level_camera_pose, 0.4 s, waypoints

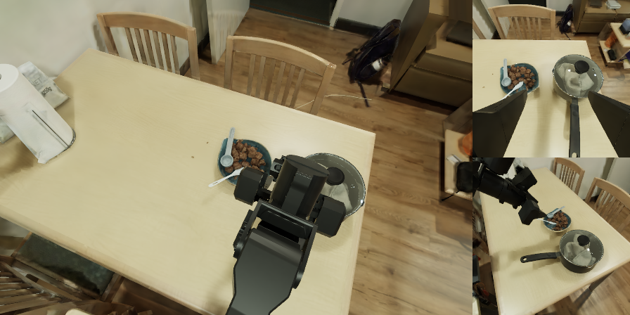R 113 474 211, 30 68 67, 92 -1 -40, 80. Camera 765, 0 86 51, 100 -1 0
R528619303530568567592499460080

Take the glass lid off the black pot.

R558641318538573556583500444080
